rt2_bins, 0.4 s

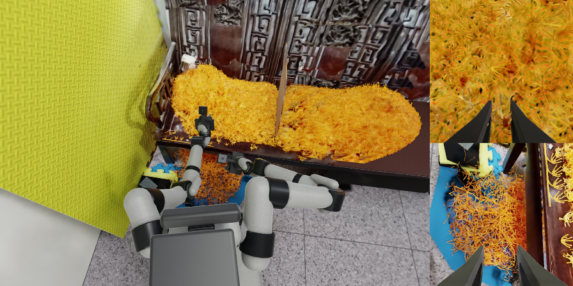R 371 -101 92, 35 55 -76, 94 -23 26, 32. L 665 -34 86, 88 -27 -39, -24 -96 11, 18. Camera -135 -32 1227, 48 -2 -88, -7 -100 -2

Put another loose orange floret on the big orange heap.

0 128 128 128 128 128 128 159 129 128 128 127 129 129 160
